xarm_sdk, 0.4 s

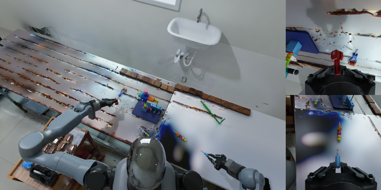R 201 -392 125, 54 37 -76, 78 -56 28, 12. L 580 247 101, 63 -54 -56, 49 83 -24, 14. Camera -125 12 1229, 56 2 -83, 7 -100 2
right.set_servo_cartesian([201.2, -392.0, 124.6, 159.5, -36.1, 66.9])
right.set_gripper_position(101)
left.set_servo_cartesian([580.5, 246.9, 100.5, -156.4, 52.3, 168.5])
left.set_gripper_position(113)

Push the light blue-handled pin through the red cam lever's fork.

right.set_servo_cartesian([233.7, -347.8, 148.5, 152.7, -29.6, 79.6])
right.set_gripper_position(0)
left.set_servo_cartesian([584.4, 239.3, 109.0, -149.5, 47.8, 177.4])
left.set_gripper_position(0)
